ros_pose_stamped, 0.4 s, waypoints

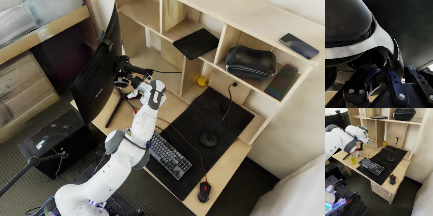R 655 489 365, -20 92 33, -53 -39 76, 19. Camera 137 -360 1368, 41 38 -83, 68 -73 0
pose: {position: {x: 0.6549, y: 0.4886, z: 0.3650}, orientation: {x: -0.237, y: 0.526, z: 0.798, w: 0.174}}
gripper: {position: 0.0190}

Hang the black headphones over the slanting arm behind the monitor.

pose: {position: {x: 0.6497, y: 0.4927, z: 0.3496}, orientation: {x: -0.241, y: 0.521, z: 0.798, w: 0.181}}
gripper: {position: 0.0002}
